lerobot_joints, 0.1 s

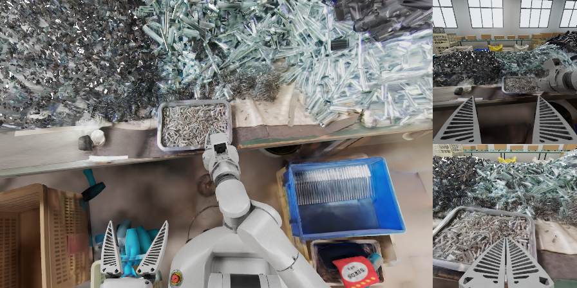R joints -32 3 -40 -88 31 -44 -37, 644 113 24, 79 20 -58, 25 -97 0, 0. L joints 127 -4 -9 -164 -5 18 -5, 340 274 185, 93 4 -36, 4 -100 -1, 119. Camera 360 75 796, 30 3 -95, 3 -100 -2
{"right_j1.pos": -32.4, "right_j2.pos": 2.7, "right_j3.pos": -39.7, "right_j4.pos": -87.8, "right_j5.pos": 30.6, "right_j6.pos": -43.7, "right_j7.pos": -37.5, "right_grip.pos": 0, "left_j1.pos": 127.2, "left_j2.pos": -4.2, "left_j3.pos": -8.5, "left_j4.pos": -163.7, "left_j5.pos": -4.9, "left_j6.pos": 17.6, "left_j7.pos": -5.0, "left_grip.pos": 99}

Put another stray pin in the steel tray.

{"right_j1.pos": -32.5, "right_j2.pos": 2.6, "right_j3.pos": -39.7, "right_j4.pos": -88.0, "right_j5.pos": 30.4, "right_j6.pos": -43.4, "right_j7.pos": -37.5, "right_grip.pos": 0, "left_j1.pos": 127.2, "left_j2.pos": -4.2, "left_j3.pos": -8.5, "left_j4.pos": -163.7, "left_j5.pos": -4.9, "left_j6.pos": 17.6, "left_j7.pos": -5.0, "left_grip.pos": 99}
